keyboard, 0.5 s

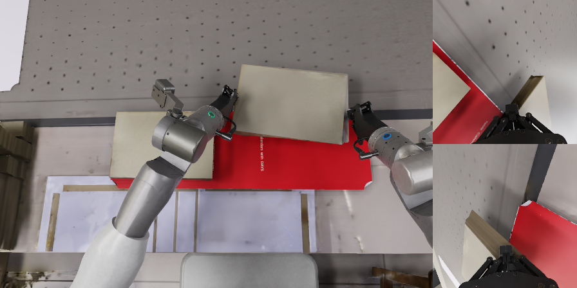R 225 788 317, -18 71 68, 17 70 -69, 0. L -24 785 360, 32 71 62, 34 -70 63, 0. Camera 864, -8 95 31, 100 8 0

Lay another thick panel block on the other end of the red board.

R> d41 f35 s55 q3 L> d34 f34 s76 q4
